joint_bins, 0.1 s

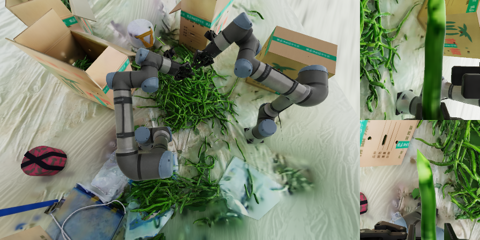R joints -23 -91 -74 -71 108 66, 292 90 549, -6 61 -79, 8 -78 -62, 33. L joints -88 -56 -103 -105 35 -11, 252 110 522, 9 -81 -57, 10 -56 82, 21. Camera -295 231 1208, 37 -5 -93, -6 -100 3

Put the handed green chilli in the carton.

128 128 128 128 128 128 96 128 128 128 128 128 128 58
